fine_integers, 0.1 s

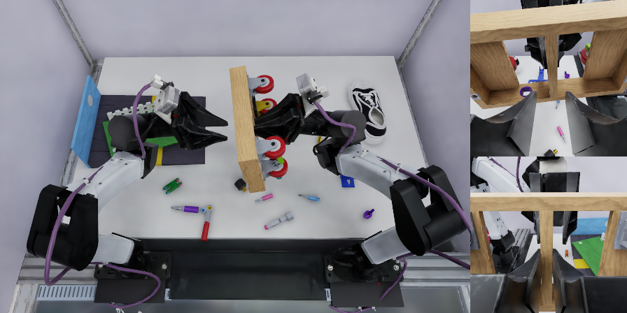R 237 -9 333, -7 96 28, 99 9 -5, 12. L 238 61 322, -2 -98 18, -100 3 1, 35. Camera -181 12 955, 48 2 -88, 1 -100 -2
23704,-887,33304,-9748,-9920,-12251,1194,23811,6095,32165,10618,-10770,12642,3530

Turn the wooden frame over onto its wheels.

24552,-1197,36505,-8979,-9020,-13618,0,24464,5996,33785,10344,-10318,13177,3510
